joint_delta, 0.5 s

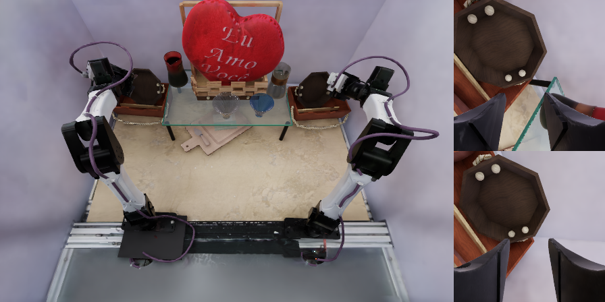R joints -23 114 94 -16 -47 -86, 550 -421 211, 78 46 -41, 57 -28 77, 46. L joints 18 106 85 -9 5 -58, 529 434 213, 84 19 -50, 53 -39 75, 47. Camera -144 12 857, 48 1 -88, 4 -100 1

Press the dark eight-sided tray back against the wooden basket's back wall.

done
